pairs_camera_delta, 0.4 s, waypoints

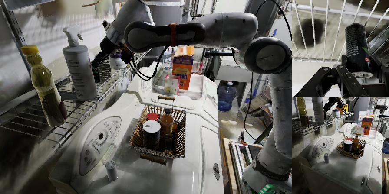R -237 -133 690, -64 61 47, -11 54 -84, 39. Camera 650, 0 -84 -54

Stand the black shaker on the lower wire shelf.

position x=-2 y=+12 z=+4 rotation rx=+0.1 ry=-0.2 rz=+0.2 grip=-39
